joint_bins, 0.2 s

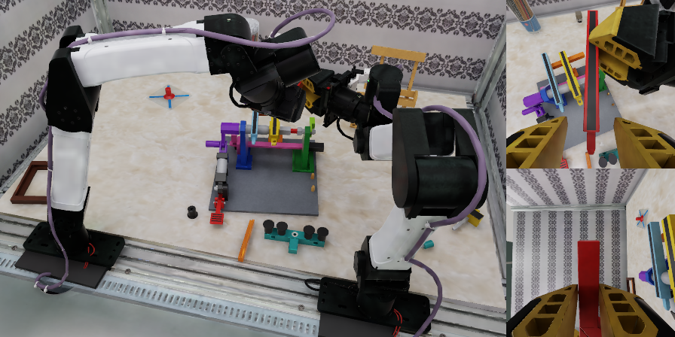R joints 11 77 32 47 -51 92, 323 -106 256, 47 88 2, 0 2 -100, 18. L joints -69 108 113 -68 -37 -49, 230 -77 265, 68 -14 -72, -22 -97 -2, 43. Camera -433 -181 755, 69 17 -70, 23 -97 -1

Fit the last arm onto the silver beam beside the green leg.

128 128 128 128 128 128 0 128 128 127 129 128 128 121
